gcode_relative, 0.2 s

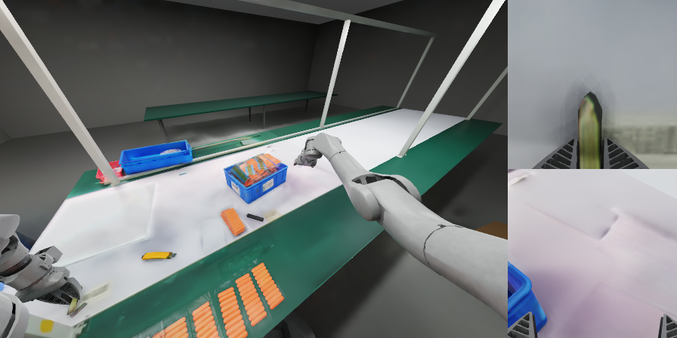R 847 -267 223, 69 -16 -71, -23 -97 1, 99. L 220 717 32, -5 -2 -100, 53 -85 -1, 18. Base. Camera 54 24 733, 83 3 -56, 2 -100 -2

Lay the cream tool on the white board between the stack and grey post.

T1 G91 G1 X0.0 Y0.0 Z0.0 A0.0 B0.0 C0.0 S100.4
T2 G91 G1 X8.5 Y-3.5 Z8.2 A0.0 B-0.2 C0.1 S12.7
